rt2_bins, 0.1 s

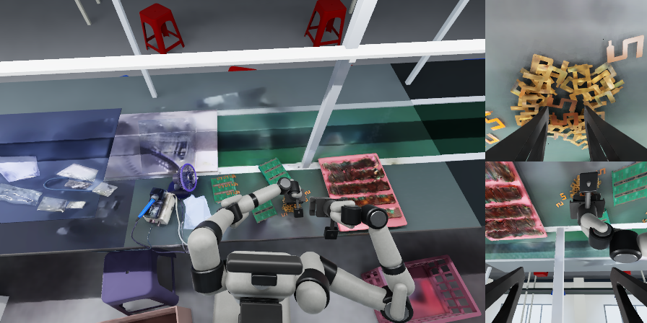R 277 -243 338, 54 1 -84, -3 100 -1, 89. L 417 -176 15, 5 4 -100, -13 99 3, 36. Camera -115 40 1259, 52 3 -85, 5 -100 -1

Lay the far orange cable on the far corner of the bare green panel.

0 128 128 128 128 128 128 2 127 129 125 128 128 128 151
